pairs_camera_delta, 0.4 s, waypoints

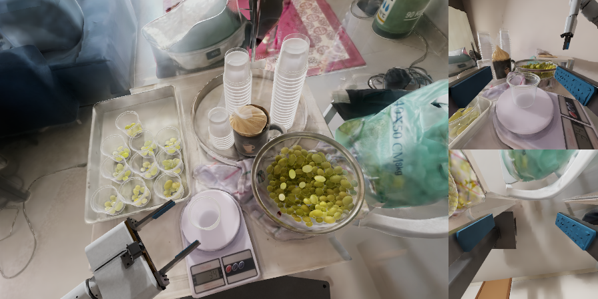R 486 108 411, 10 49 87, 99 5 -14, 94. L -91 157 495, 80 -57 19, 59 68 -44, 94. Camera 631, -11 -48 -87

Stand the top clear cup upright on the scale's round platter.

R: position x=+0 y=+0 z=+0 rotation rx=+0.0 ry=+0.0 rz=-0.1 | L: position x=-3 y=+1 z=-2 rotation rx=-0.1 ry=+0.0 rz=+0.0 grip=-1
